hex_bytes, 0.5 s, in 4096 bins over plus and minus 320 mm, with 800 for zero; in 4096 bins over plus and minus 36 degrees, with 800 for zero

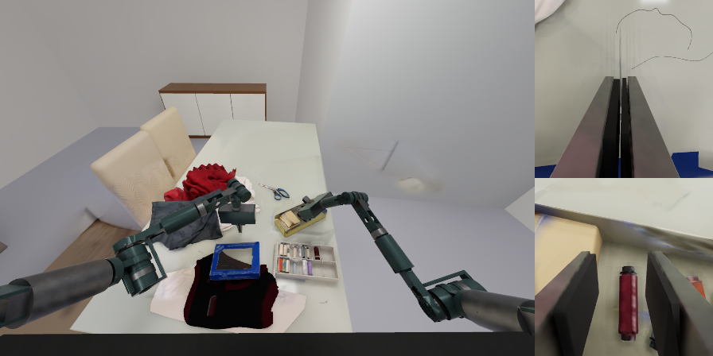R 174 703 577, -40 79 47, 75 -1 66, 24. L -123 738 486, 0 100 -1, 100 0 -3, 0. Base. Camera 780, 0 66 76, 100 0 0

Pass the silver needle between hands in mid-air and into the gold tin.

800800800800800800B4B8238417D871E88B9C6FFF800800800
